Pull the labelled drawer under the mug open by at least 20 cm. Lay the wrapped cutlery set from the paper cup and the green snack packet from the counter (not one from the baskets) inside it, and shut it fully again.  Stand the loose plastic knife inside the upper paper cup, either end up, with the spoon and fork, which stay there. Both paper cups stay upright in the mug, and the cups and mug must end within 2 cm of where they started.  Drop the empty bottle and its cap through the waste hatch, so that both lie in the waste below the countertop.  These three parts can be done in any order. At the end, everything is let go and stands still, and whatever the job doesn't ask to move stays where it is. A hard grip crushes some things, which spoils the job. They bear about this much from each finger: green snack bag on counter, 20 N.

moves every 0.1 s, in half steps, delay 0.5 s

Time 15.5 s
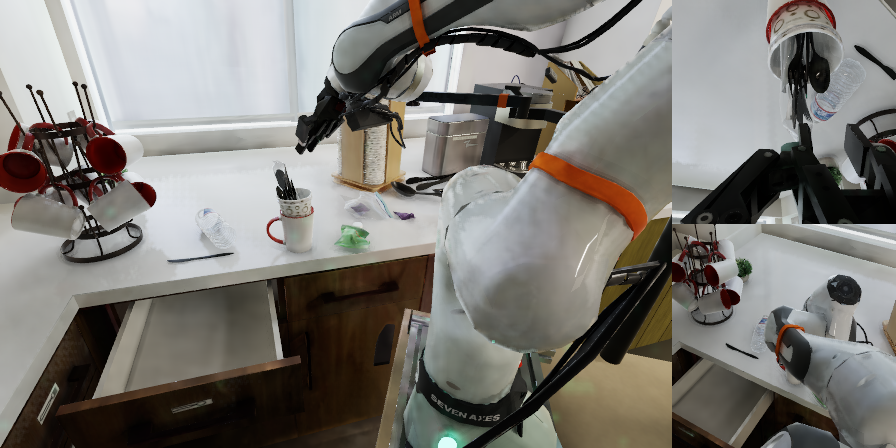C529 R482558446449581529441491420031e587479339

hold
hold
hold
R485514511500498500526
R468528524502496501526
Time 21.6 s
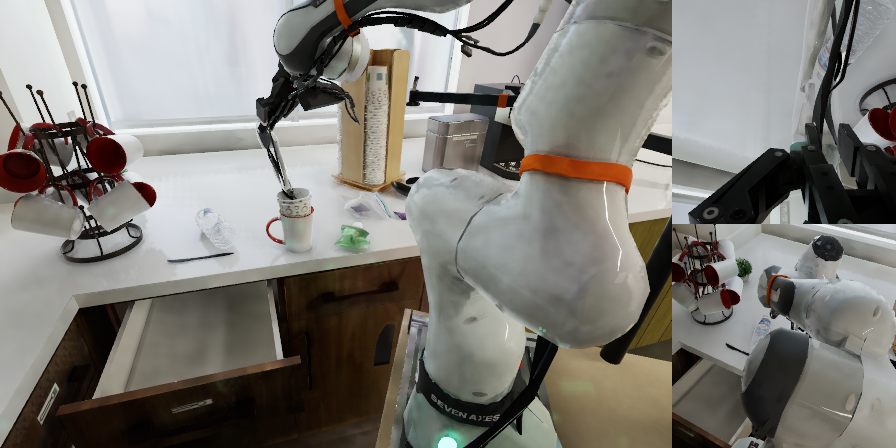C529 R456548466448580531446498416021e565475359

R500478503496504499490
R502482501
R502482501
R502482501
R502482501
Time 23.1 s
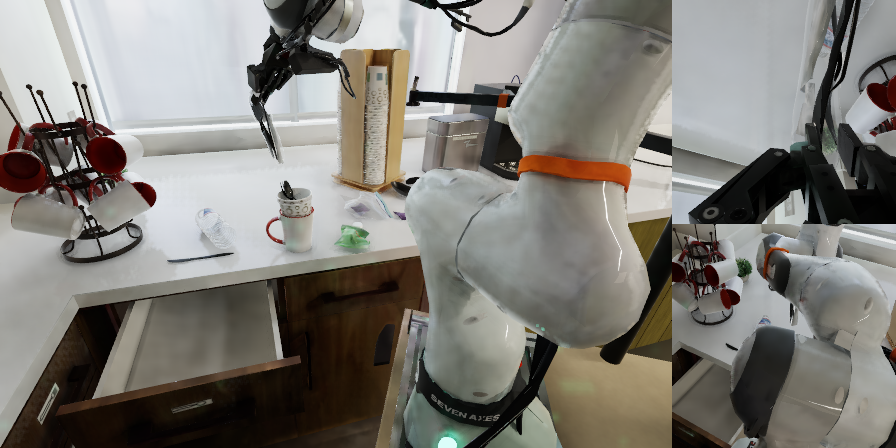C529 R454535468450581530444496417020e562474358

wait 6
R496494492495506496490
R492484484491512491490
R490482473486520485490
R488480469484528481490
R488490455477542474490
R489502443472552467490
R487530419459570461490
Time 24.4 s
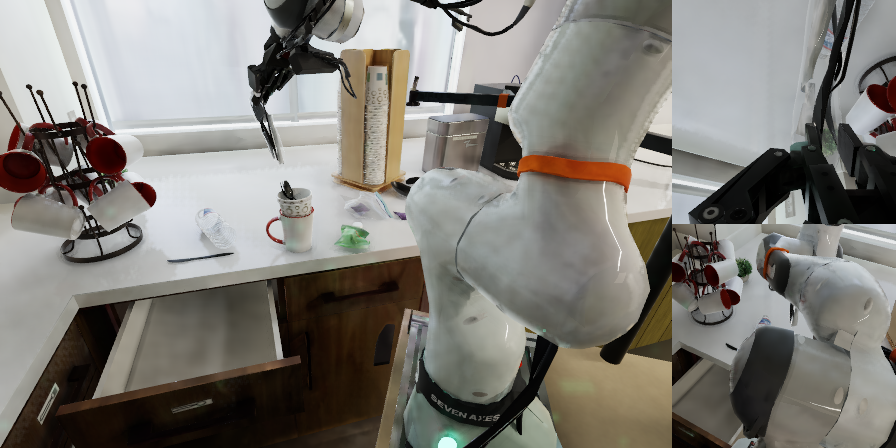C529 R454536467451582529443495418020e561473357

R484552402449584458490
R481584397448592462490
R478606400452594468490
R479626410459590475490
R481638417464584481490
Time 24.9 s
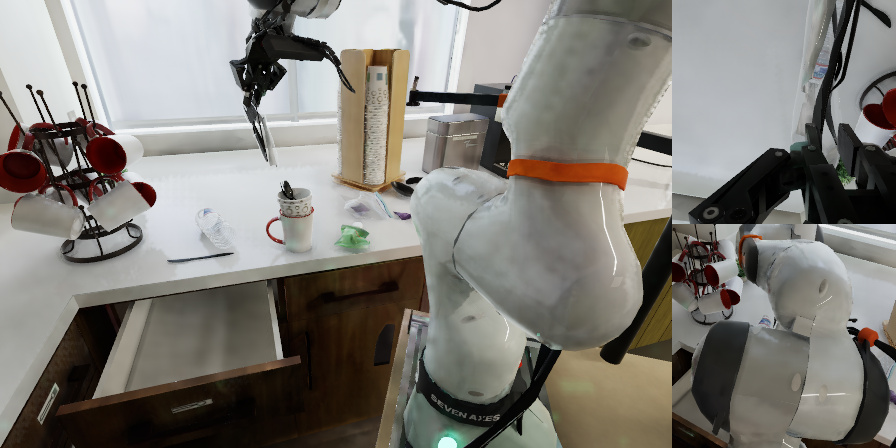C529 R451537454469593521425490434020e550470351

R483648421468580489490
R483652421470578493490
R482654423474578498490
R479654423477578501490
R480656421479578505490
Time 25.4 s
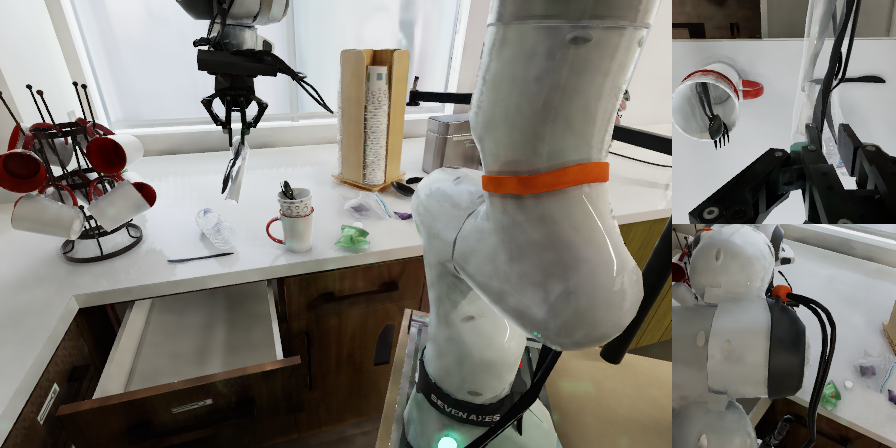C529 R446558431492600496401492487020e529469344

R479654420481580506490
R480656421483578507490
R480656421484578508490
R483660431487570508490e424540496
R486664441490564507490e411554500
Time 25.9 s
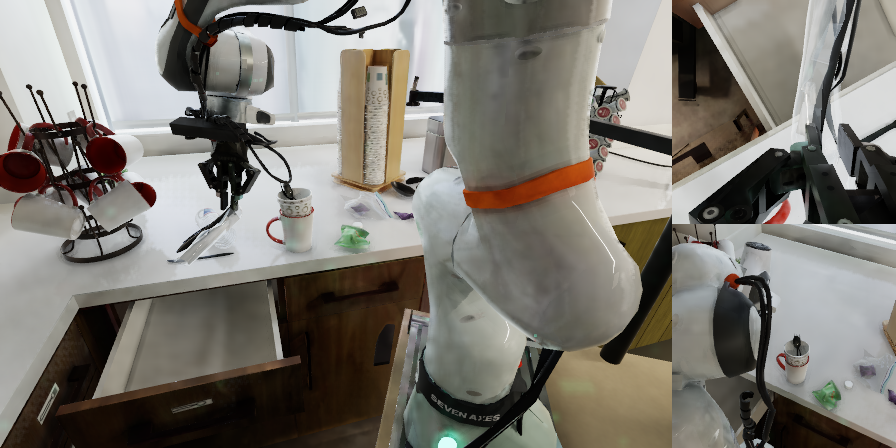C529 R443588413489597480406496535020e514472340

R489666457494552505490
R491666471496540505490
R493652490500526503490
R489638502503518502490
R481606516506510502490
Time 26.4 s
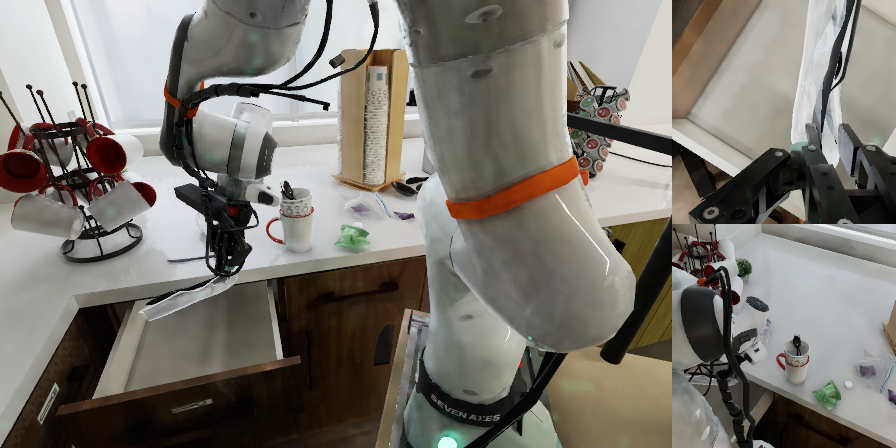C529 R439617397473593475430499572020e502478337

R476582522508504503490
R474562523508500503490
R474550523506500505490
R475538521506498505490e479534522
R476530520504498505490e485528521
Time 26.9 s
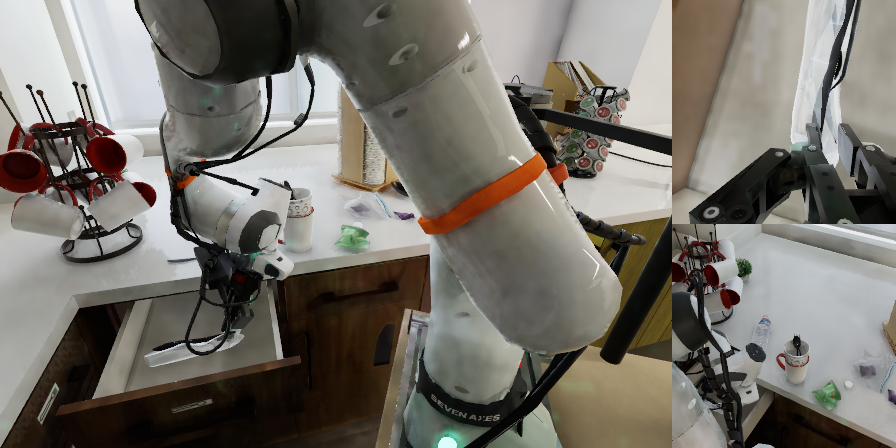C529 R441647388466591477450503586020e485492339

R477514518505498504490
R478502521505498504490
R477494518506498505490
R479494515505496504490
R482494514505496504490
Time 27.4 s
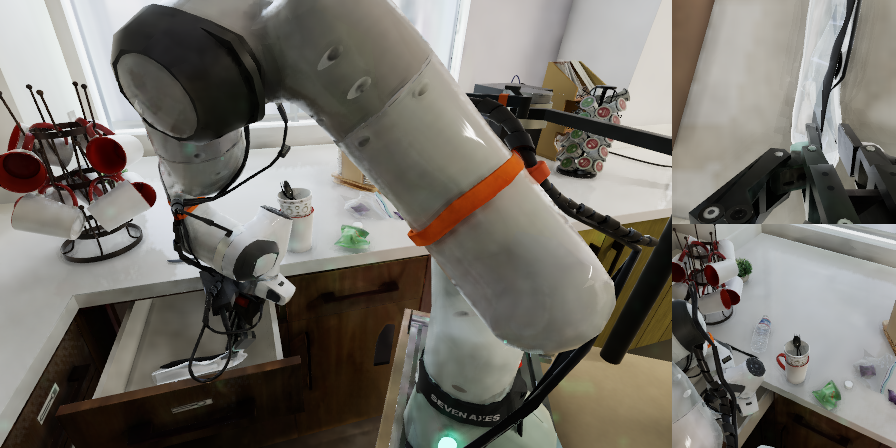C529 R440661388466592479452503588020e476503341

R482494514505496504490
R486494512
R490494510
R495494506
R499496504
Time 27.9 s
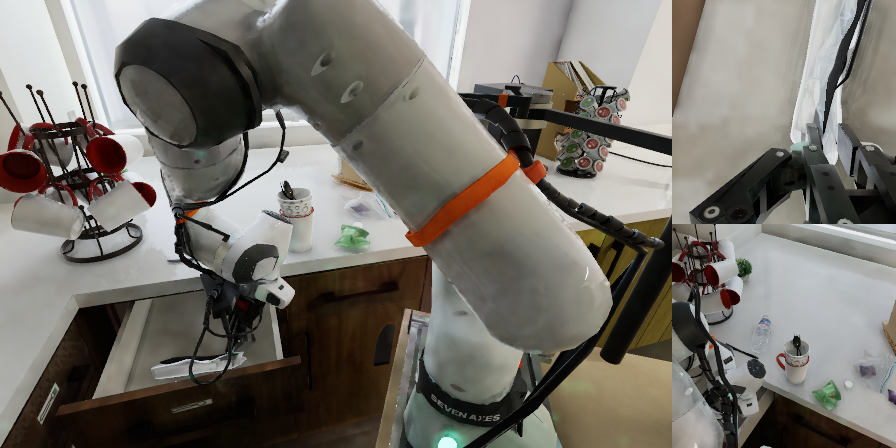C529 R439662389465591479452502588019e475504343

hold
hold
R501496498
R501496498
R501496498
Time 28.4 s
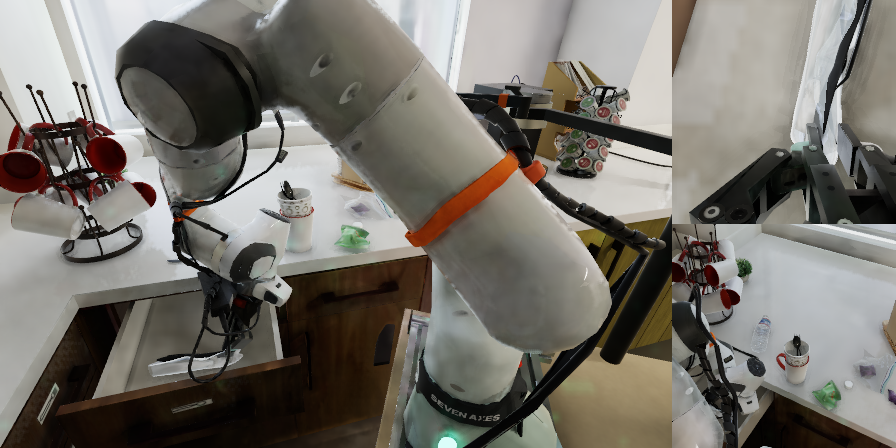C529 R437662390464591480451500587019e475505343

R501496498
R500496497
R500496497
R501496498
R501496498
R501496498
R501496498
R501496498
R502498497
R502498497
R504500498
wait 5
R498500499500500500540
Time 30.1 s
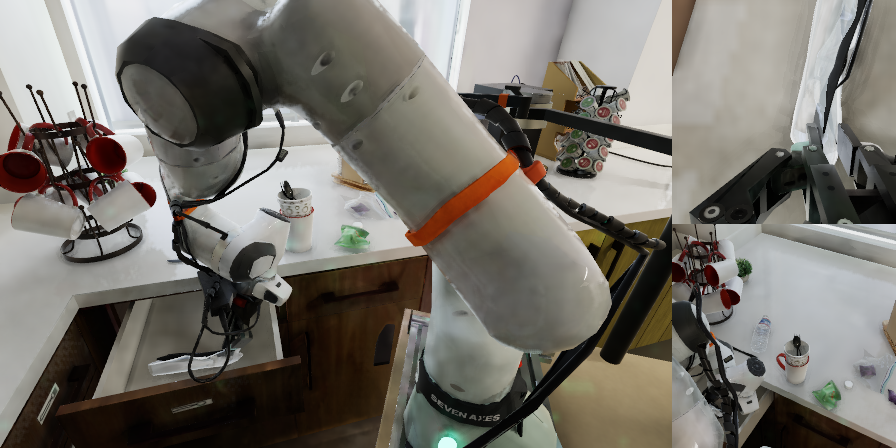C529 R437661390464591480451500587019e476504343

R498500499500500500540
R498500499500500500540
R500500500501500498540
R500500500501500498540
R500500500500500500540
R500500500500500500532
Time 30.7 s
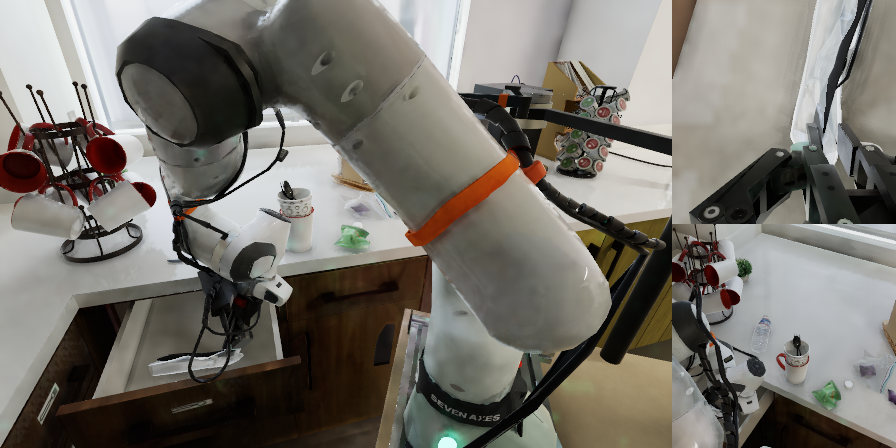C529 R437661390464591480451500587028e476504343

R500500500500500500523
R500500500500500500514
R500500500500500500505
hold
hold
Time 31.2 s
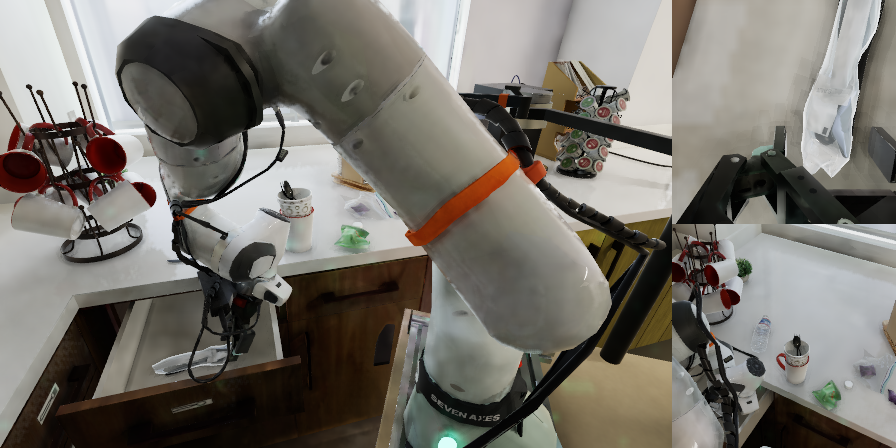C529 R437661390464591480451499587073e476504343

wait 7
R500482500
R502462501
R506428502
R513398502
R533364506501496498500
R550340509502492497500
R583338515504488498500
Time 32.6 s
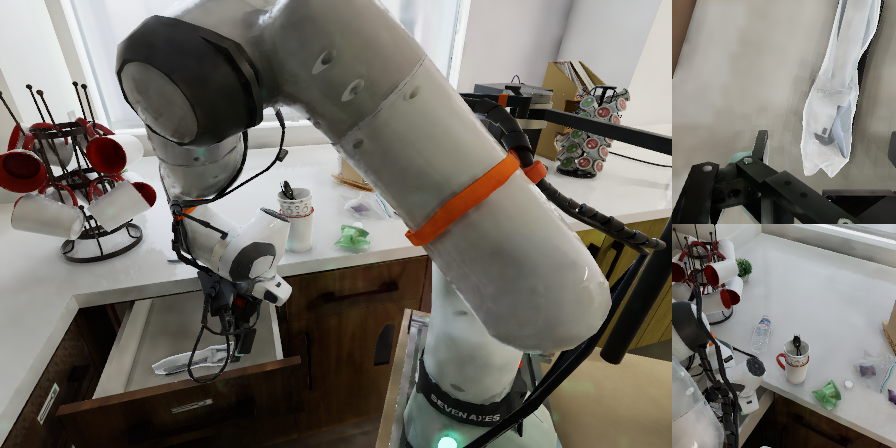C529 R437660390464591481451499587087e478502343

R610346518504484501500
R638374524508480503500
R655400528508476503500
R661418533509472504500
R661428540512468504500
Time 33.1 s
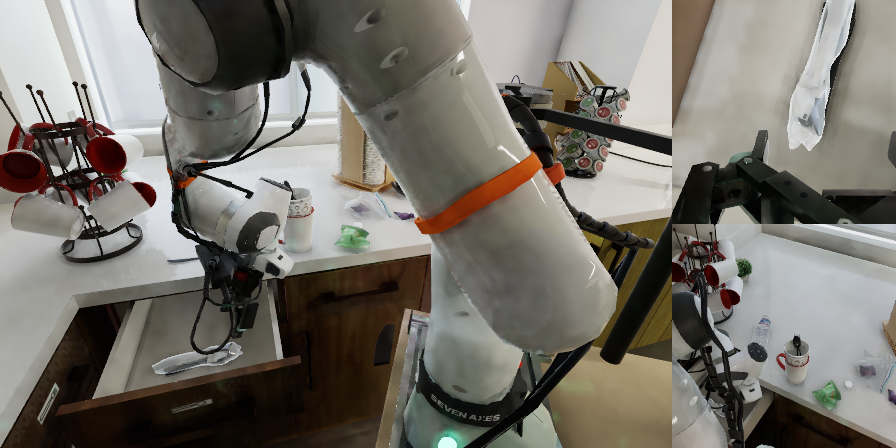C529 R442640395466592482447496584087e490489341

R656430551512468504500
R648430558512468504500
R641428568513468502500
R635426576514470501500
R625424590515470496500
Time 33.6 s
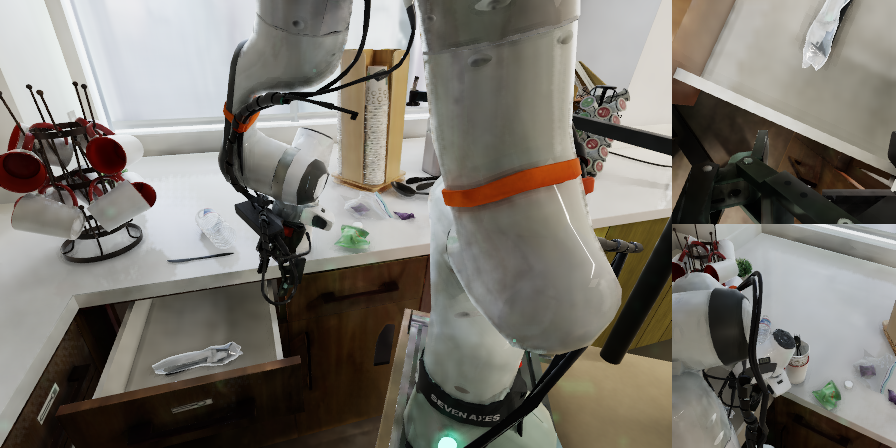C529 R470622404470594485435492575087e516473344

R619422601514468491500
R596424619515464479500
R582426636518458469500
R559448634517456463500
R548470628518458459500
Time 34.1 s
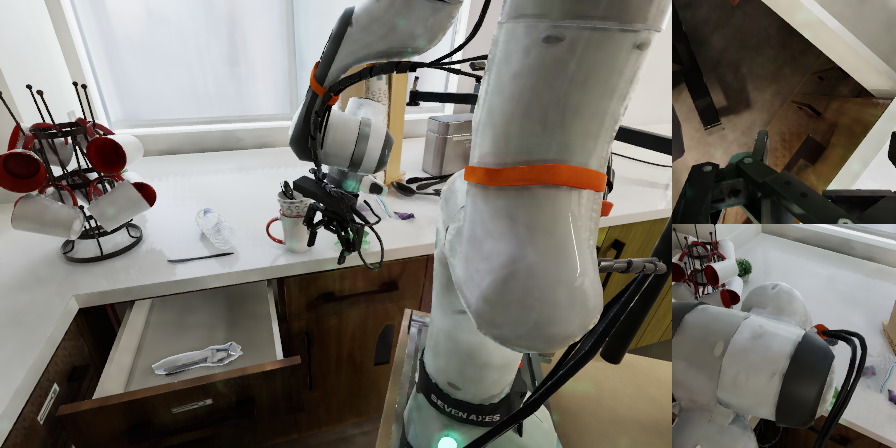C529 R498611418475596488420486558087e542468346

R541514604514466461500
R535546585509474464500
R527558559506482472500
R523558546505488476500
R523542536503494482500
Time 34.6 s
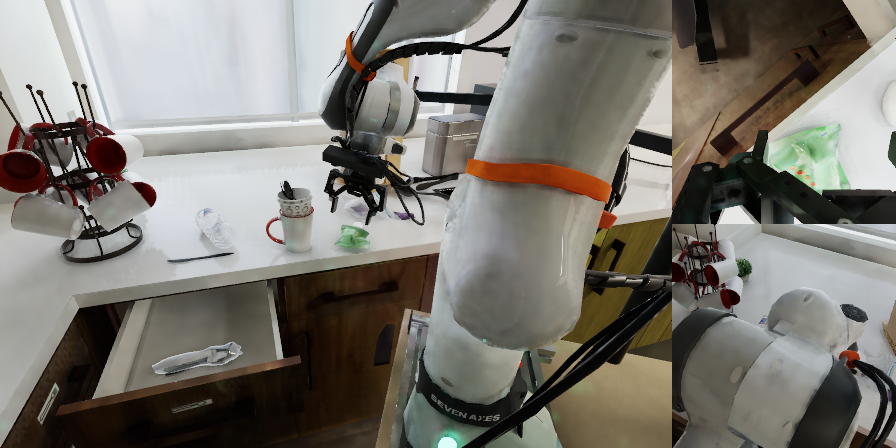C529 R510598439484599497408487537087e546468346

R519522531502496487500
R516506529501498491500
R513498527502498494500
R510496524
R509498521
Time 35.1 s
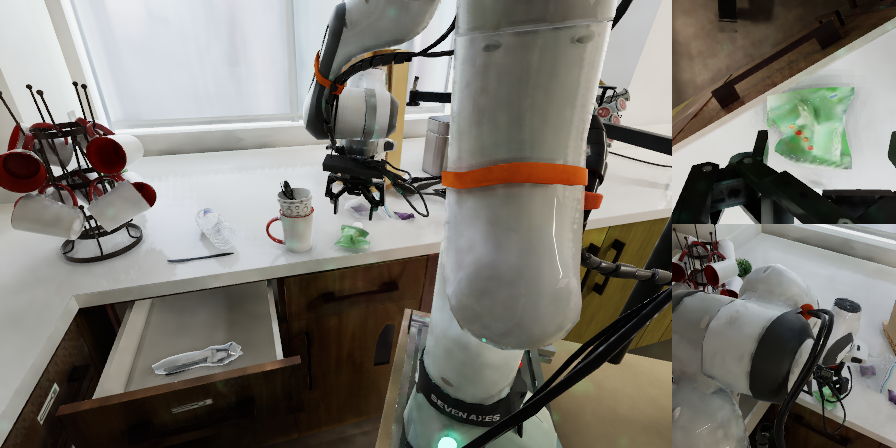C529 R512606446496600500404497527087e530470351

R509500519
R506502512
R504502505
hold
hold
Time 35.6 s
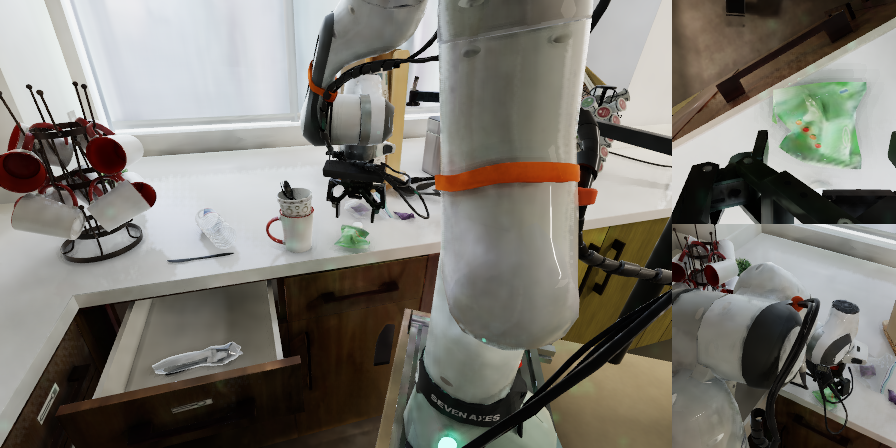C529 R513607448498600501404498526087e525471353

R498498496
R498498496
R498498496
hold
hold
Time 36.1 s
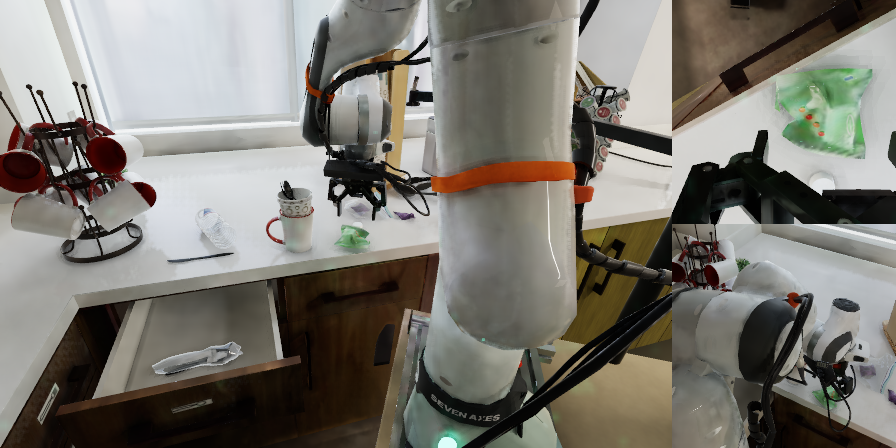C529 R514607450501600501403501526087e523472354

hold
hold
hold
hold
hold
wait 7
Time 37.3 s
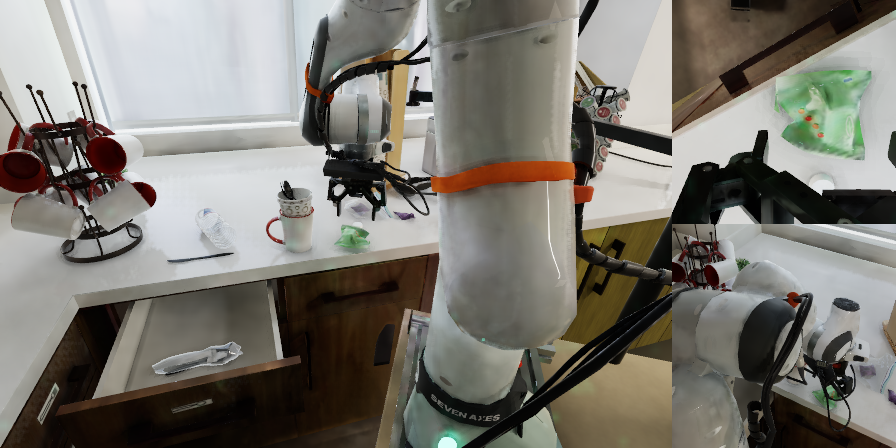C529 R514607449500600501403500526087e523472354

R500522497
R498542499500504500500
R497554500
R504560508
R509558511502500494500
R509556514503498492500
R508552516505498494500
